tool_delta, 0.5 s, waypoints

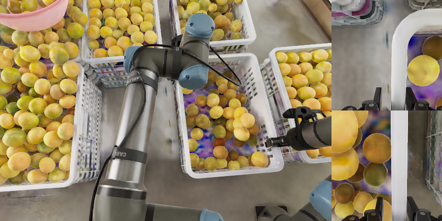R 413 704 82, -12 99 -2, 99 12 8, 34. L 54 700 345, -12 99 -2, 99 12 9, 35. Camera 958, 1 96 29, 100 -1 0

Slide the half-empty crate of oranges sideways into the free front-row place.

R499493498502501501501 L500495497500500500499
